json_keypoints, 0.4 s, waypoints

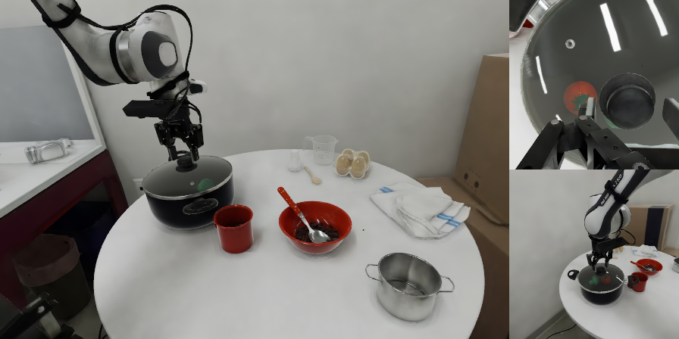R 626 180 161, 0 -1 -100, -9 100 -1, 67. Camera 141 -357 456, 75 49 -44, 51 -86 -8
{"arm": {"points": [626.6, 180.8, 280.8, 630.0, 136.7, 161.1, 622.1, 223.4, 160.6]}}

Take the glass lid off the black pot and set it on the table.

{"arm": {"points": [629.5, 181.9, 270.1, 632.8, 138.3, 150.3, 625.0, 224.6, 150.0]}}
